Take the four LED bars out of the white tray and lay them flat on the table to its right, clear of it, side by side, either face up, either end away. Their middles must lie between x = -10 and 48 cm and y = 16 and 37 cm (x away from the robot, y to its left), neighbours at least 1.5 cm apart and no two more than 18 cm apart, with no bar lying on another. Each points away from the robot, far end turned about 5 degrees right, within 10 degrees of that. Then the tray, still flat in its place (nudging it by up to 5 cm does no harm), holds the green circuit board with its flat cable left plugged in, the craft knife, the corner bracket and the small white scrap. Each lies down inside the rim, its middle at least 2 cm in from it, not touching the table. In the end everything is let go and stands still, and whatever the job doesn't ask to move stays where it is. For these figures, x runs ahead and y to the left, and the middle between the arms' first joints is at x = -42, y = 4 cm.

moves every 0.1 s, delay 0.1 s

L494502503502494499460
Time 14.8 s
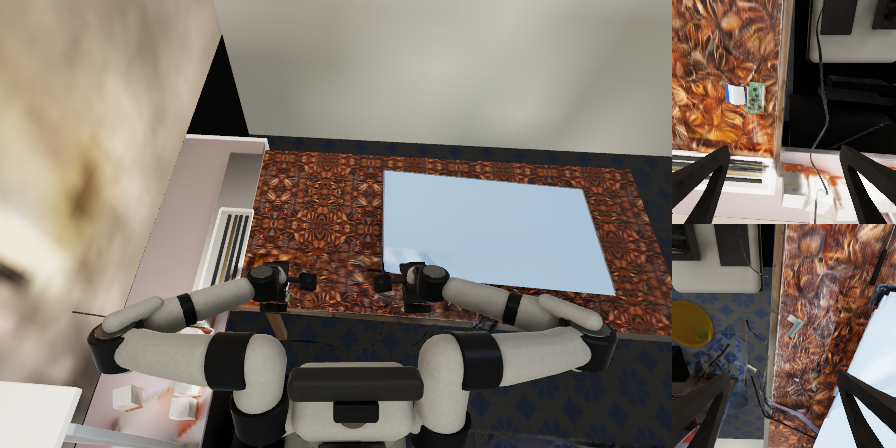C559 R550763349499600501498499600089e606676296 L459764350498600503501503400089e406677295

L487503509504489499460
L476508512506481499460
L471511513507476497469
L464515513508472496485e495504493
L462516513507470496500e496502494
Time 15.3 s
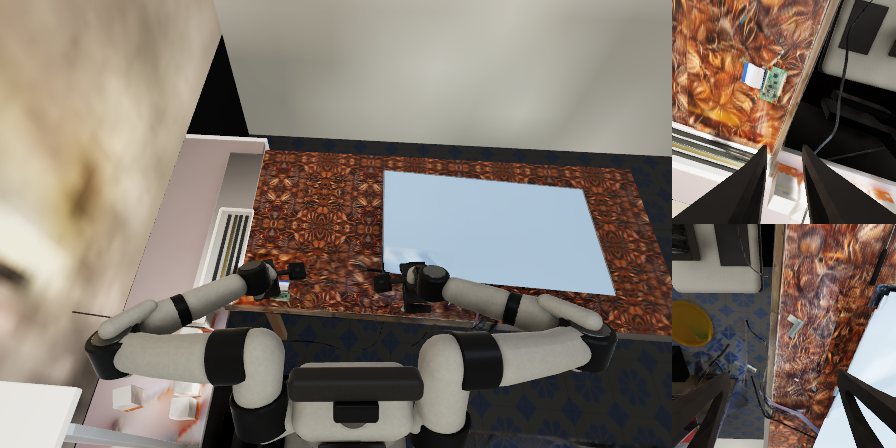C559 R550763349499600501498499600089e606676296 L451767356502599512529511405026e404679293

L462513516508470495500
L465511520510471493500
L463515514508470492500
L461515514507471492500
L462513517508471492500
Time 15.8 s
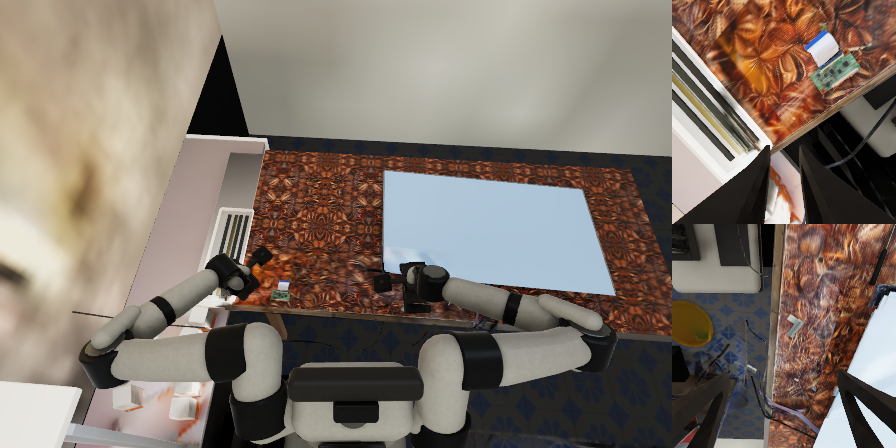C559 R550763349499600501498499600089e606676296 L434774363504597526575514436023e402681290

L462512518508471491500
L466511515507474491500
L468510513506477491500
L475507511505482493500
L479505509504486495500
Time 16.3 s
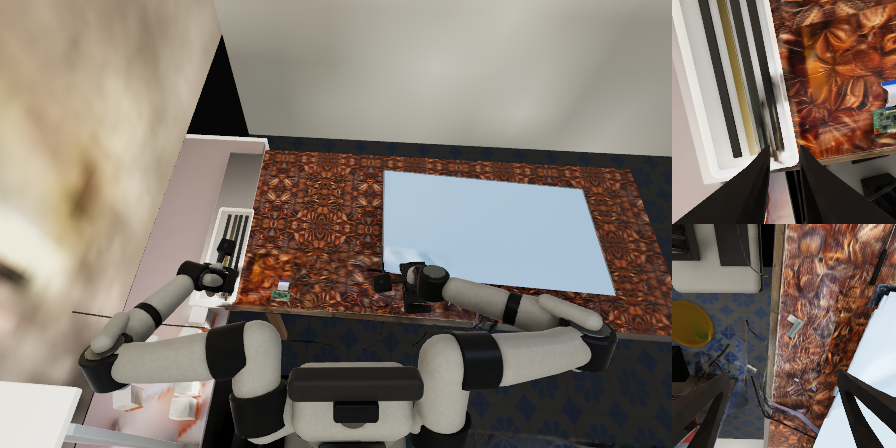C559 R550763349499600501498499600089e606676296 L418780371506592539597503477023e401683289

L486503507504491497500
L488501506503493498500
L493500504501496499500
L495498504
L497498503
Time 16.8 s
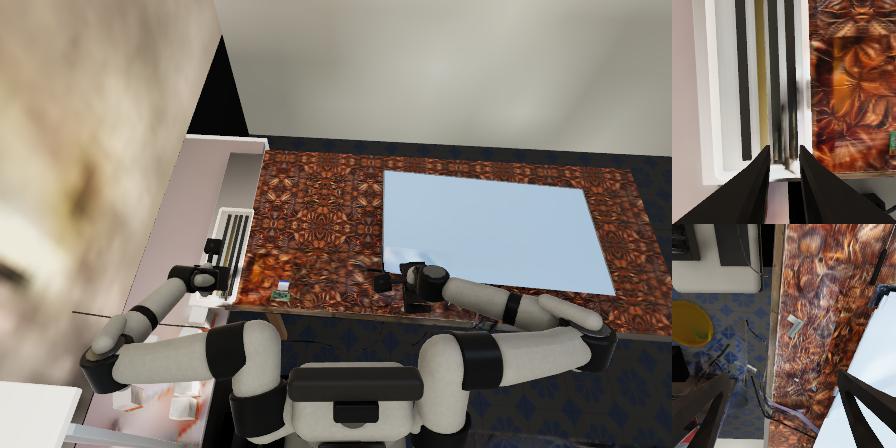C559 R550763349499600501498499600089e606676296 L413782373506590542599499489023e401684289

L498498502
L498498502
L498498502
L498499501
hold
hold
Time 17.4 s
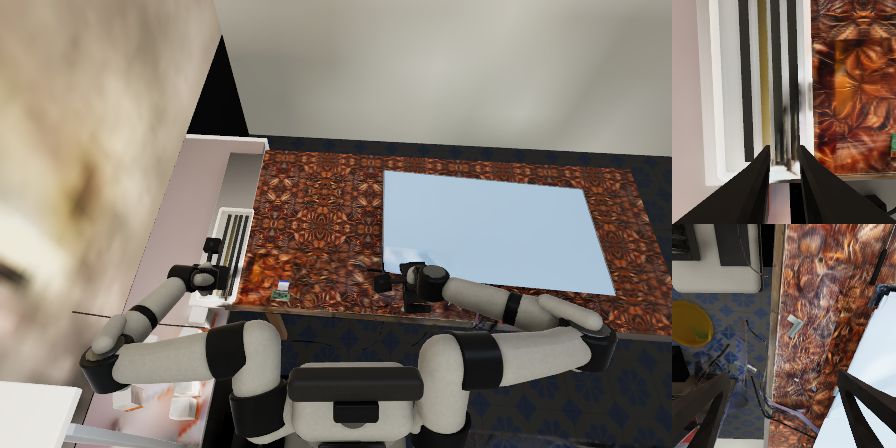C559 R550763349499600501498499600089e606676296 L412781373505590543599499490023e401685289

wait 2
L494507500
L487514499499499500500
L480522497496499500500
L481526497496499500500
L484523497496500500500
L489521495496500499500
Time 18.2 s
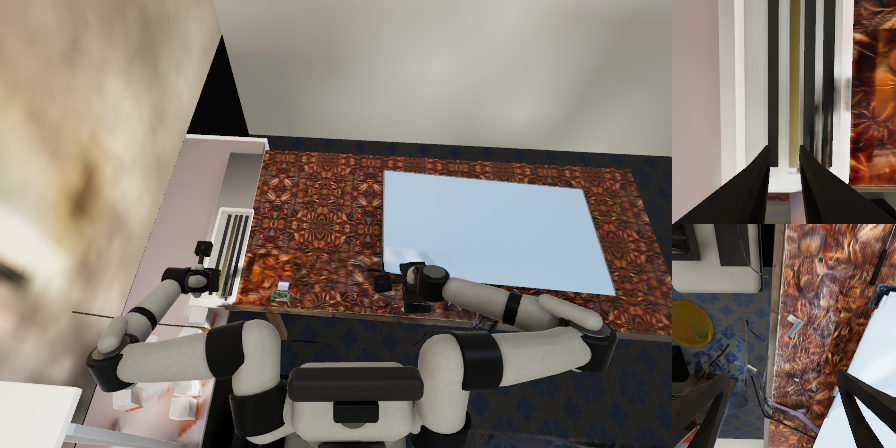C559 R550763349499600501498499600089e606676296 L403789373502591541600500493023e401689290

L492514497497500499500
L494511498
L498507498
L501504498
L502502498
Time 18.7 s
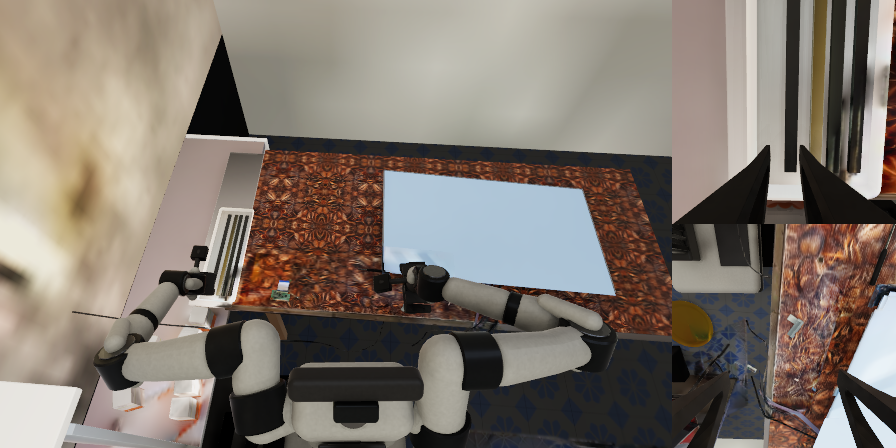C559 R550763349499600501498499600089e606676296 L399794372502592538600500494023e401693291

L501501498
hold
hold
hold
hold
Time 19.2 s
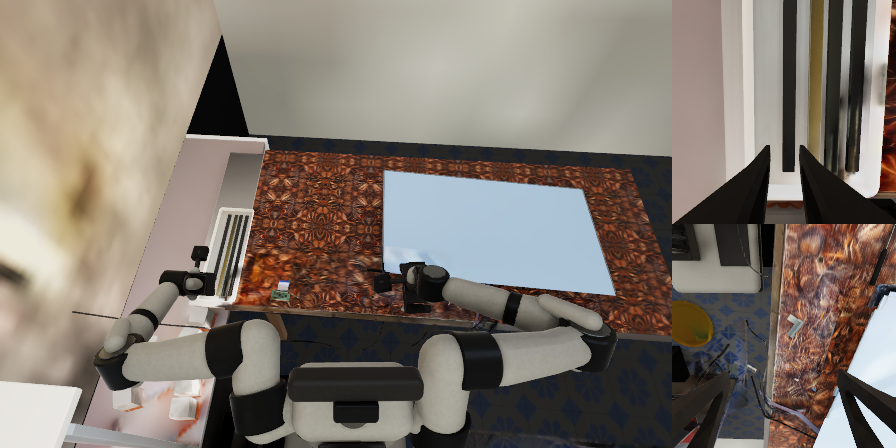C559 R550763349499600501498499600089e606676296 L400794372503592538600499493023e401693291

L502505500
L503509500
L504511500
L502509501
L500505502
L500504502
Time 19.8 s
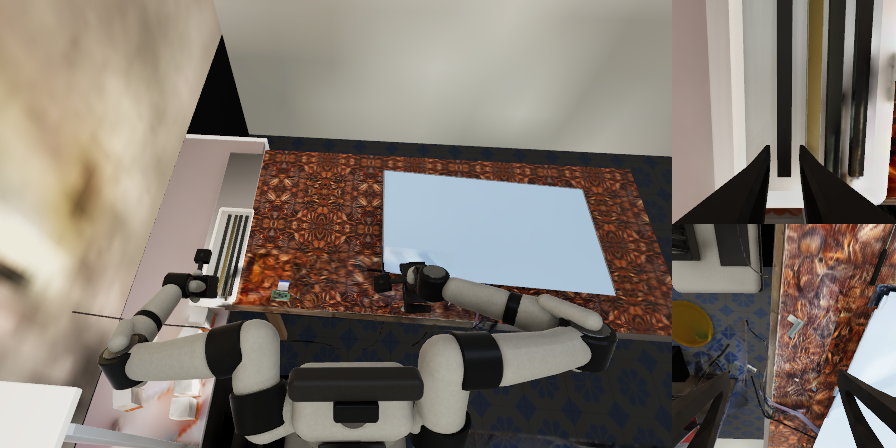C559 R550763349499600501498499600089e606676296 L401798371503593537600499493023e402696292

L500503502
L500502502
L500500503501500500476
L500500503501500500476
L501500503501500500489
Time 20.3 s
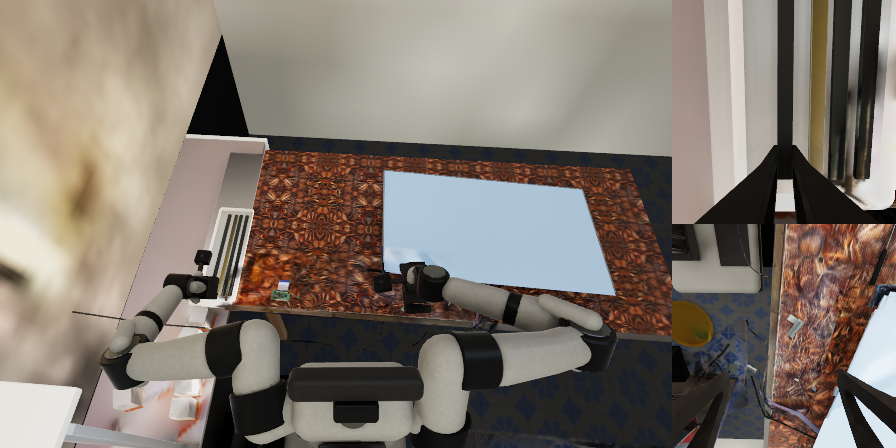C559 R550763349499600501498499600089e606676296 L400800371503593536600500493011e402697292

L501500502501500500490
L501500501500500500490
hold
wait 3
L500488501
L501476501
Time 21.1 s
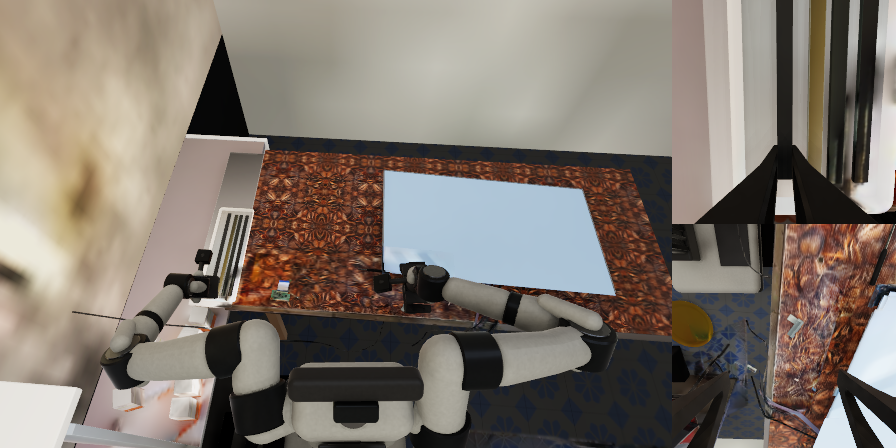C559 R550763349499600501498499600089e606676296 L401799372503593537600499493011e402697292

L516471506
L527472512
L542484515
L549495514
L541500512
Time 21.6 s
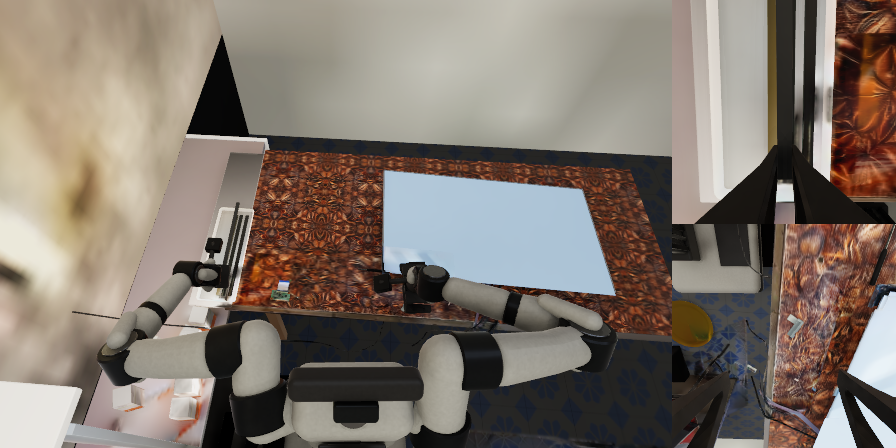C559 R550763349499600501498499600089e606676296 L413789377502593538600500494011e403693294

L534501508
L525498508
L523498507e513482521
L518494514
L516486521504500501490
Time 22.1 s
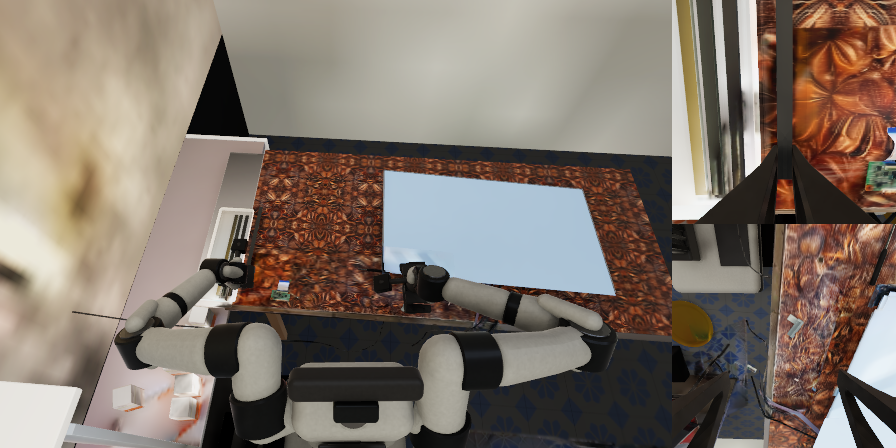C559 R550763349499600501498499600089e606676296 L429794377504594533600498492011e408695302

L518487520504500501490
L519493514
L522494514
L524493515
L527492517
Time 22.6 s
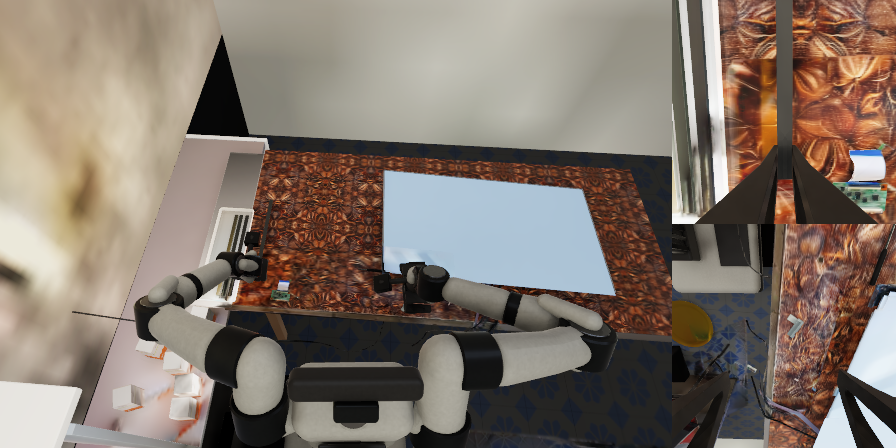C559 R550763349499600501498499600089e606676296 L438792382503594535600499492011e417687312

L530493517
L531496516
L532497516
L524504513
L517510509
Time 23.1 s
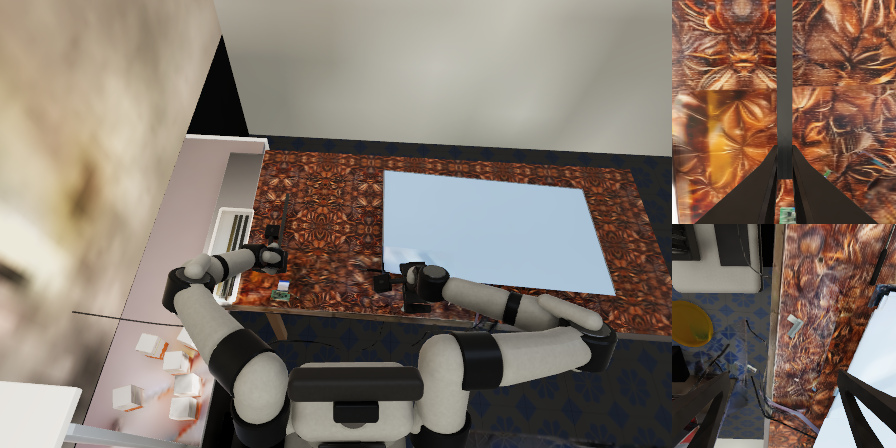C559 R550763349499600501498499600089e606676296 L453792389503593536600499492011e429683322

L507513504
L501515499
L498514498
L498510499e508502504
L500507499e508499503
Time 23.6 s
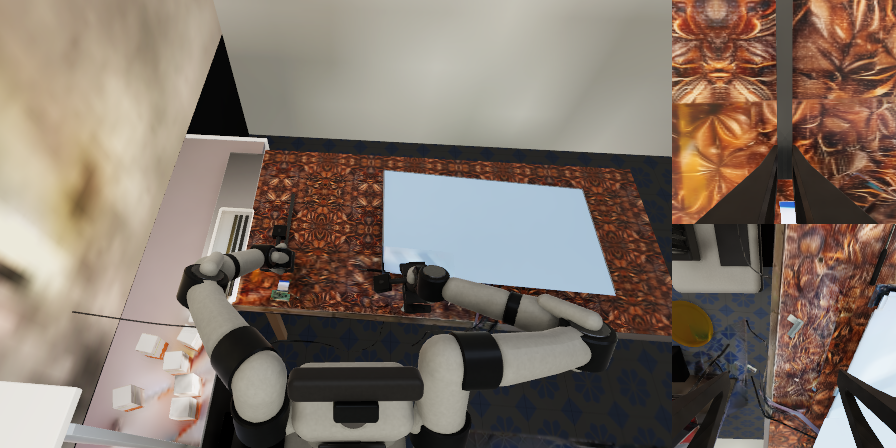C559 R550763349499600501498499600089e606676296 L455798391502593537600500492011e434687325

L501505500
L501500504501500498514
L500500502501500499514
L499499502501499499512
L498499501
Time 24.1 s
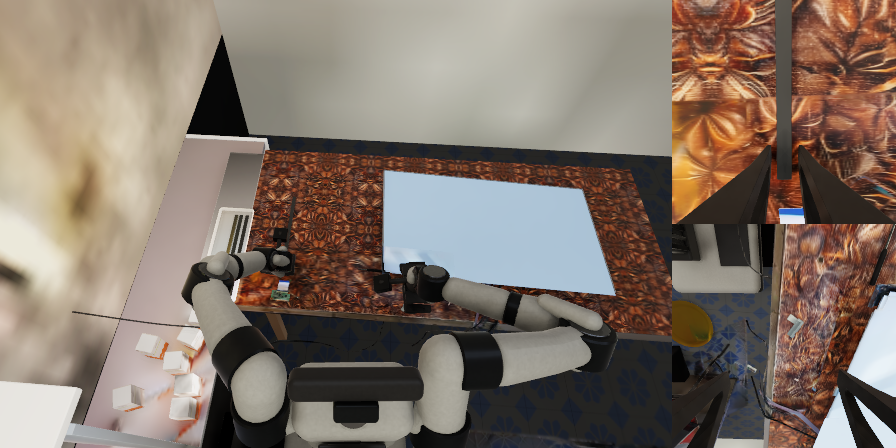C559 R550763349499600501498499600089e606676296 L456800390503593537600500491022e436687326

L498499501
L498499501
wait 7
L500489499
L499479499
L484474494500500501495
L467475488500500502495
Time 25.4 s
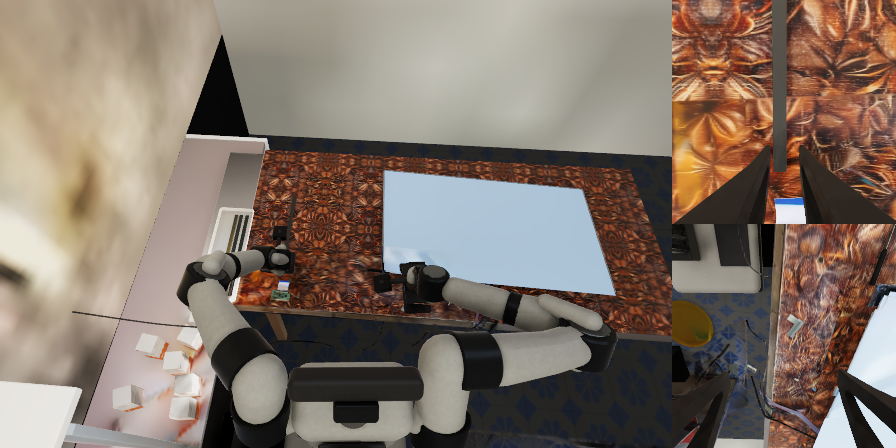C559 R550763349499600501498499600089e606676296 L456795390505592538600498492023e434684324

L451487479
L445496475
L445499474
L447499475
L454498480
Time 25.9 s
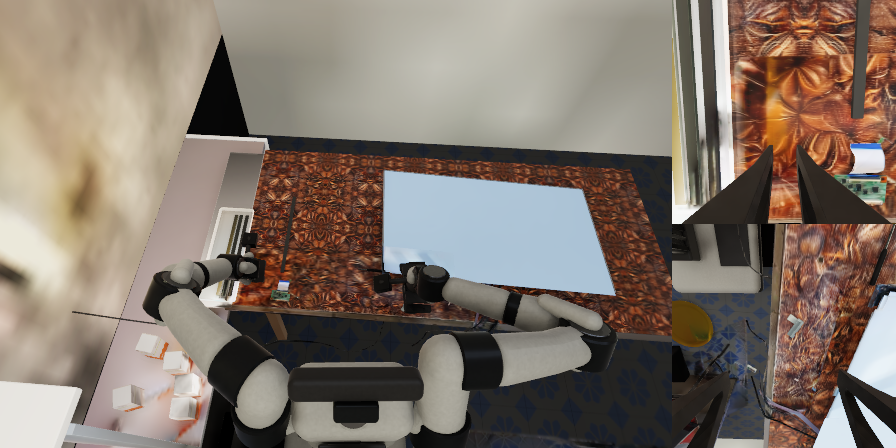C559 R550763349499600501498499600089e606676296 L433790380504593537600499492019e424675315

L459500482
L470504486
L477507490
L487510495
L494514494
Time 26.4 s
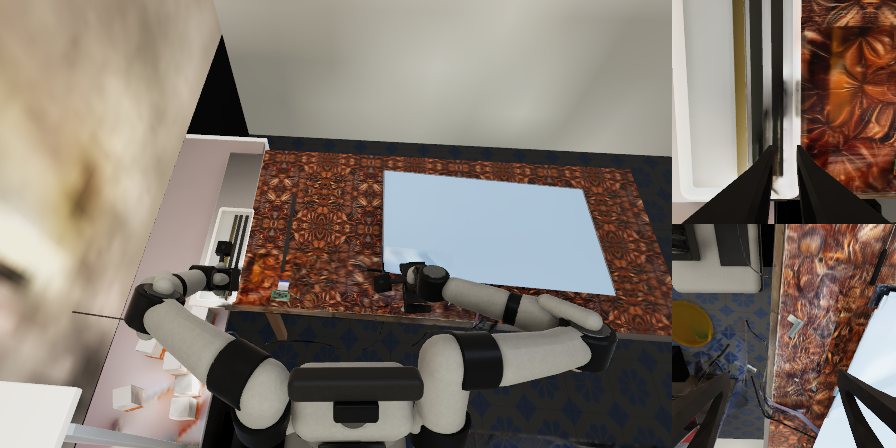C559 R550763349499600501498499600089e606676296 L417791374504592538600499493019e419673310

L498511495
L499505498
hold
hold
L501507499
L502512499
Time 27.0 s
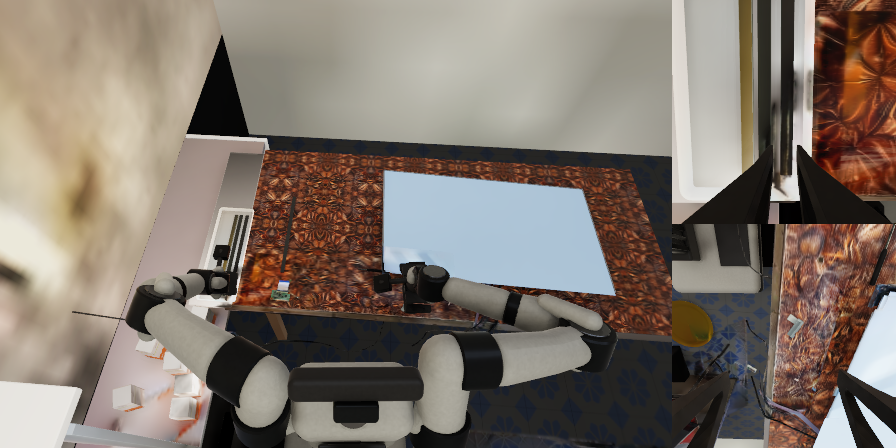C559 R550763349499600501498499600089e606676296 L416794373503592538600499493019e419676310

L503514498
L502512498
L501508500
L500505501
L500504500
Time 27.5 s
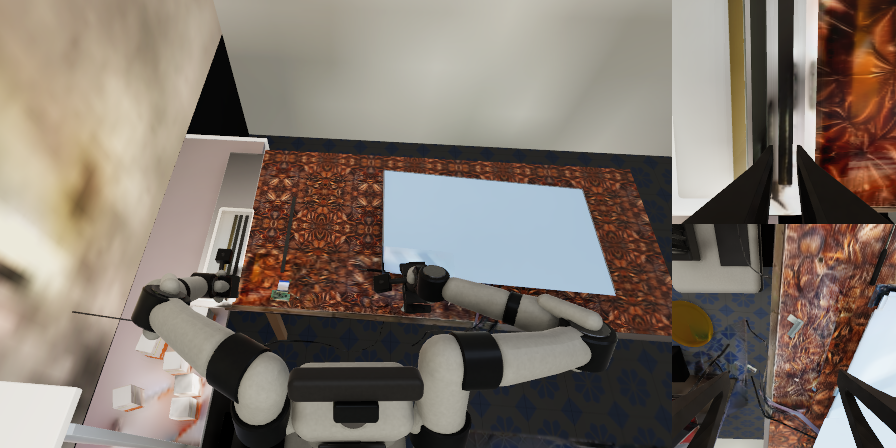C559 R550763349499600501498499600089e606676296 L416799372503593537600500493019e419679312

L501504500
L501503500499500501481
L501502500499500501481
L501501500499500500489
L500501500500500500490
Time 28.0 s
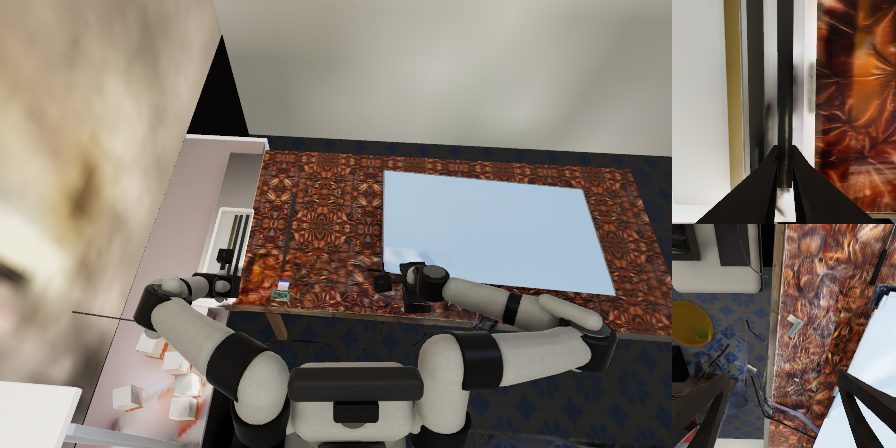C559 R550763349499600501498499600089e606676296 L416799372503593537600500493011e420679312

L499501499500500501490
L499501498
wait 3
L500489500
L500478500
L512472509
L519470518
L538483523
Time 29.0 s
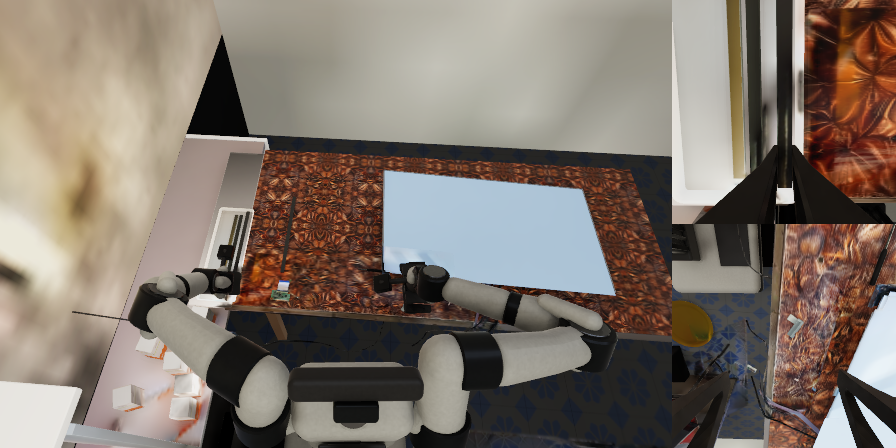C559 R550763349499600501498499600089e606676296 L418793373502593537600501493011e420676312

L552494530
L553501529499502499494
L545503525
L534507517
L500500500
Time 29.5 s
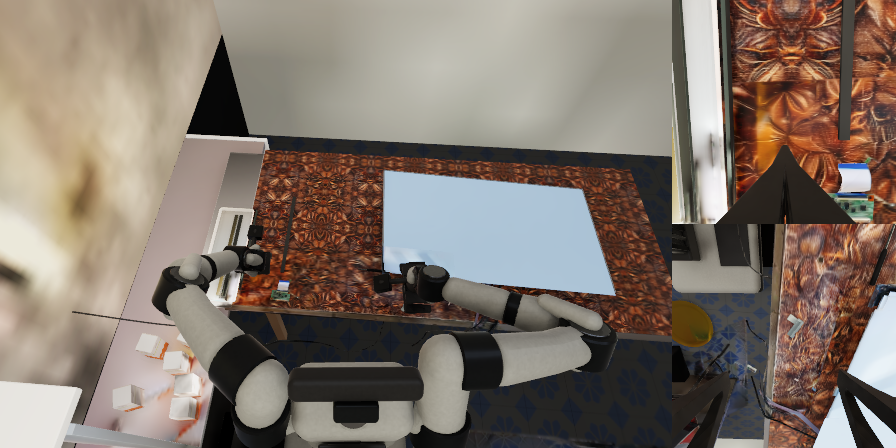C559 R550763349499600501498499600089e606676296 L442790388503593538600500492000e428677319

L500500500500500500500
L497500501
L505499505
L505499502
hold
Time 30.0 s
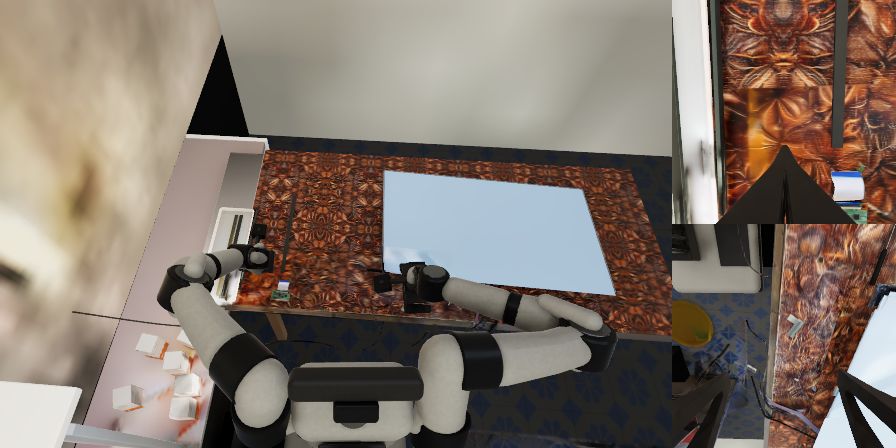C559 R550763349499600501498499600089e606676296 L442790388503593537600500492000e428678320

L500498501
L492501496500500500520
L484503490500500500520
L477506483500500499515
L471507480
L475505484
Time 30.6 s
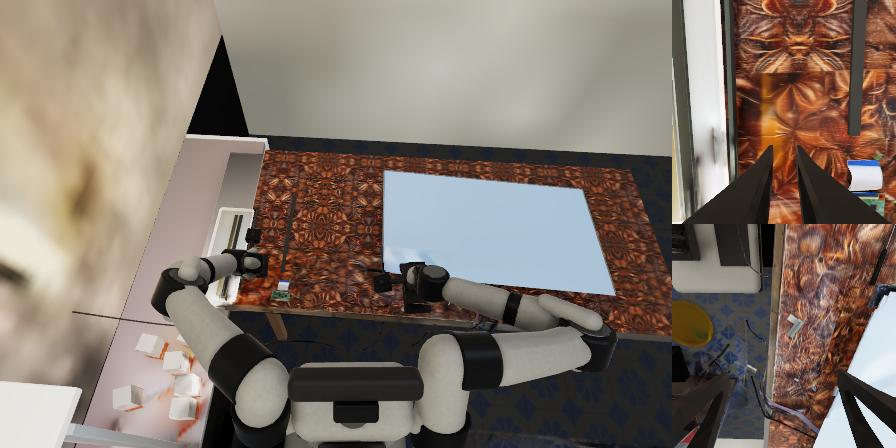C559 R550763349499600501498499600089e606676296 L436792384503593537600500492018e426678318

L481505487
L489504490
L493504491500502498500
L496503495
L498501498
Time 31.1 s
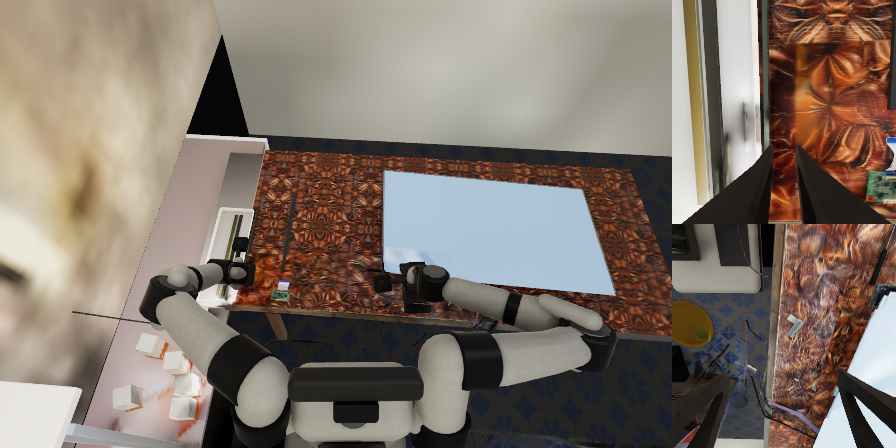C559 R550763349499600501498499600089e606676296 L428793379503593537600500491018e423677315

hold
hold
L499504500
L498508500
L498510499500499500500
L500508500
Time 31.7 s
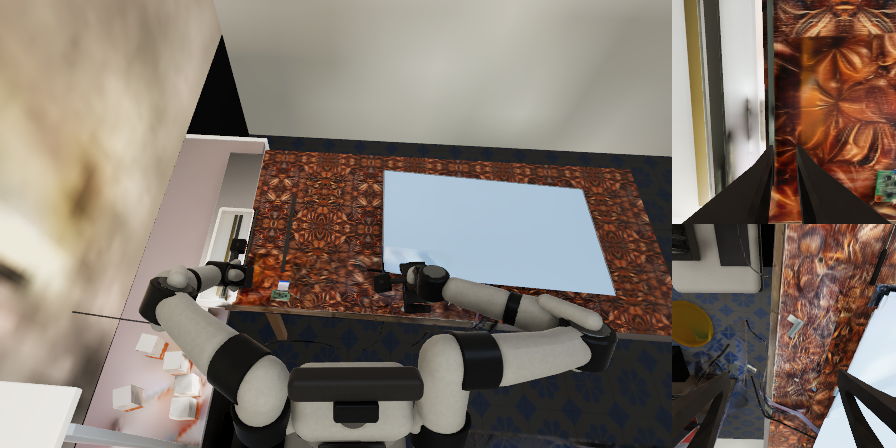C559 R550763349499600501498499600089e606676296 L426795378504593537600500492018e422678315

L502506501
L501505501
L500504501
L501505500
L503504499
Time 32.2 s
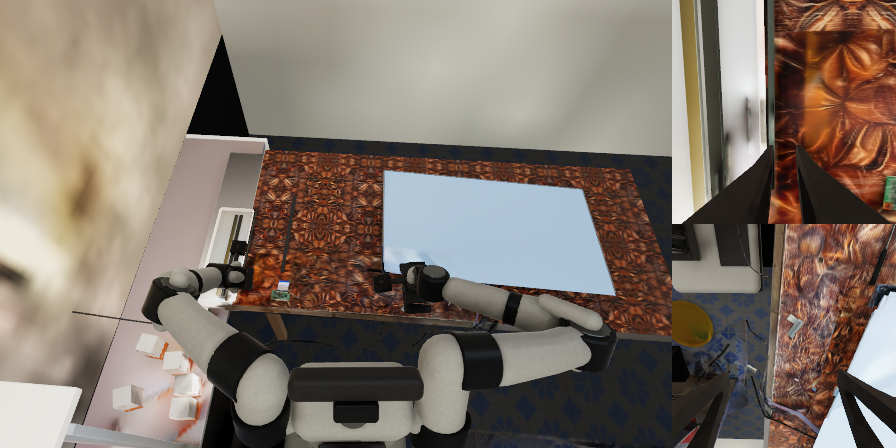C559 R550763349499600501498499600089e606676296 L426797378503593538600500492018e423680315

L505504498
L508504498
L509504498
L510504497
L512504496
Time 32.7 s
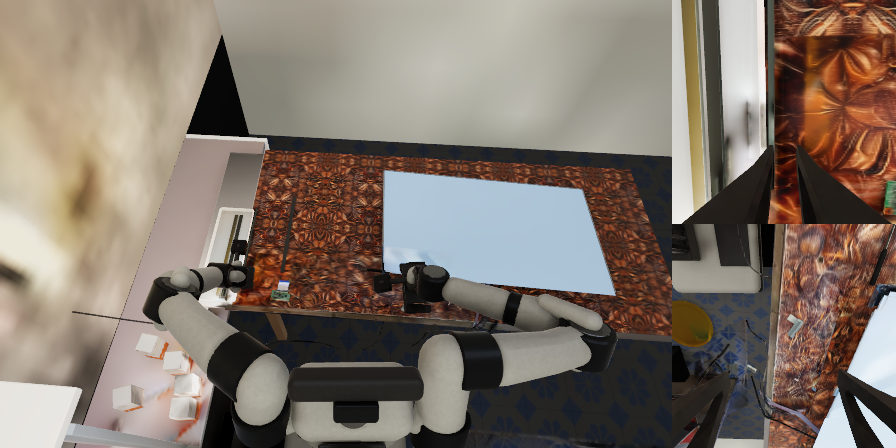C559 R550763349499600501498499600089e606676296 L426797379502592538600501492019e423680316

L511501496
L510498496
L504495498
L495493500
L493494501
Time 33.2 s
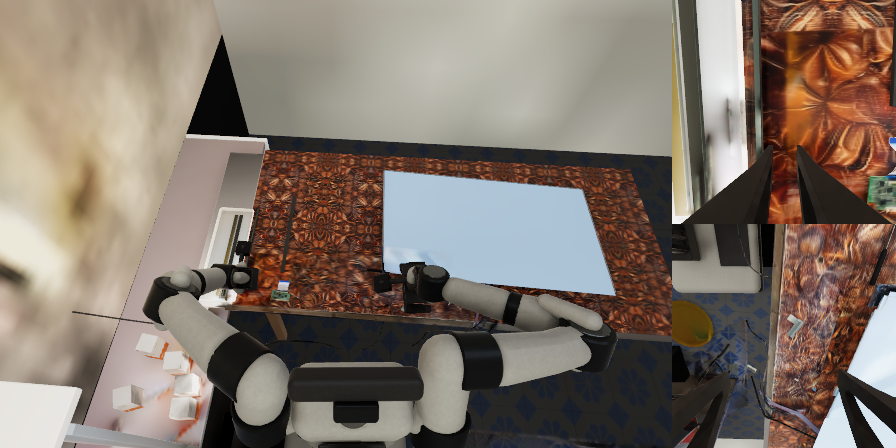C559 R550763349499600501498499600089e606676296 L430797378504592538600499491019e423680316

L492497500
L495500498
L497499498
L497499498
L498499499
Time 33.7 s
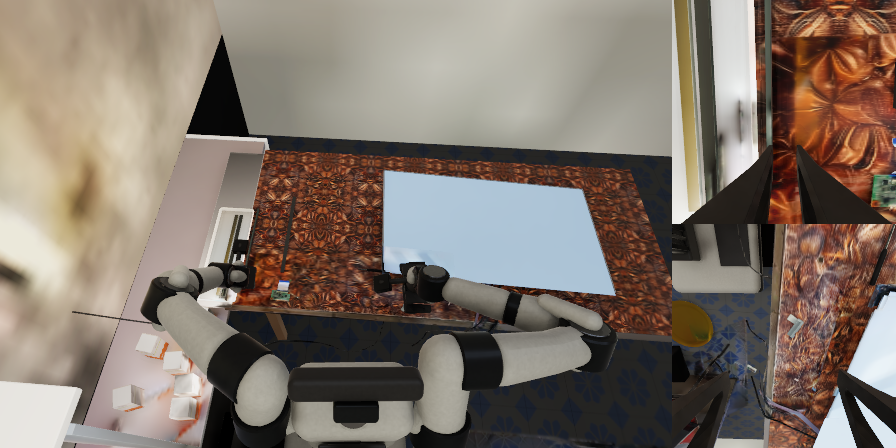C559 R550763349499600501498499600089e606676296 L428796378504592538600499492019e423679315

hold
hold
hold
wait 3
L498501500
L495503500500501501500
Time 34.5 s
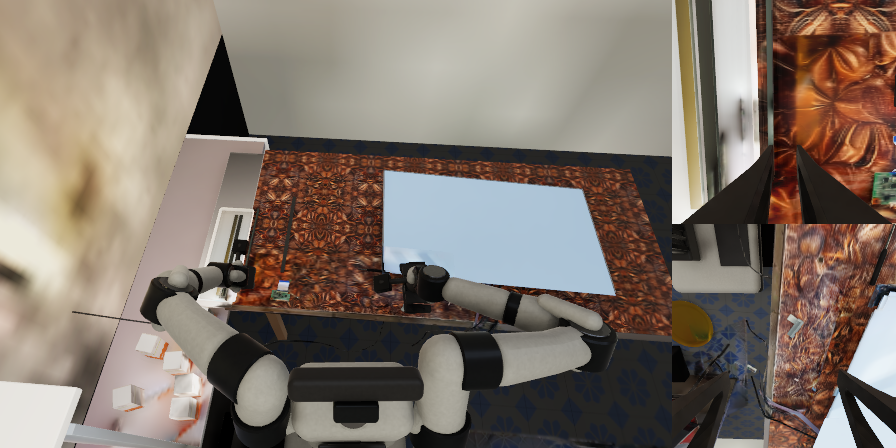C559 R550763349499600501498499600089e606676296 L428796378504593538600499492019e422678315

L495504500
L497504500
L500504500
L501505499
L502506499
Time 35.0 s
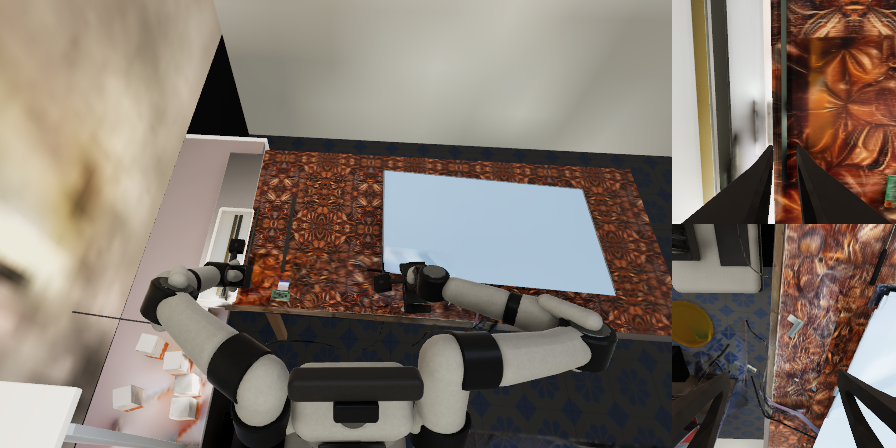C559 R550763349499600501498499600089e606676296 L425796379503592538600500492019e422679315

L502505500
L503505500
L503504501
L503505501
L503505501
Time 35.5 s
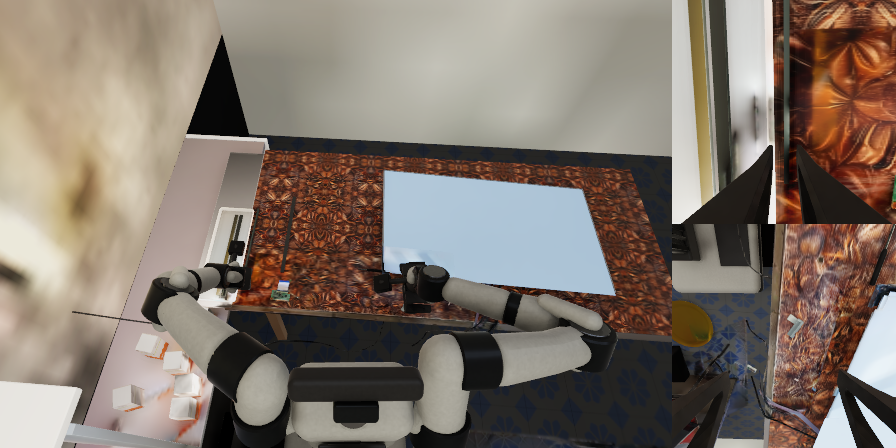C559 R550763349499600501498499600089e606676296 L424797378502593537600501492019e422680315

L504505499499501499481
L505505498499501499481
L506505499500501499493
L506504499
L506505498
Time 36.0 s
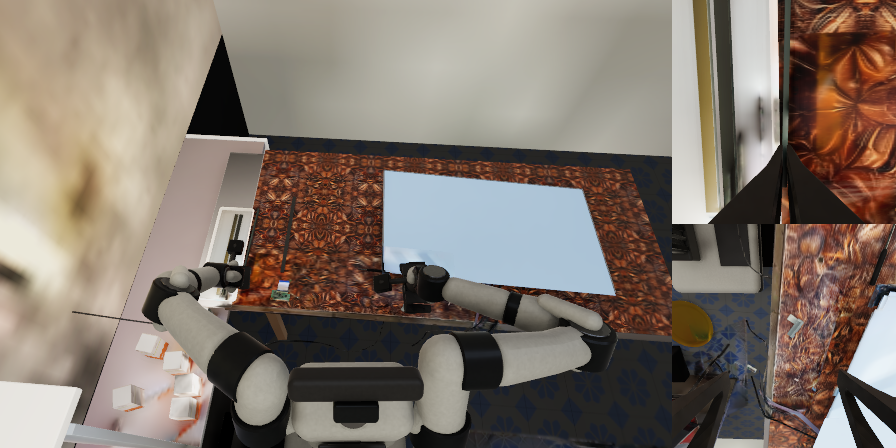C559 R550763349499600501498499600089e606676296 L424797379502593538600501492003e423680315

L505505498
L505504498
L505504498
L504504497
L504504497
L504504497
L504503498
L504503497
L504504497
L504504497
L504503497
L504503497
L504503498
L504504497
L502501498499501499509
L501499499
L502499500
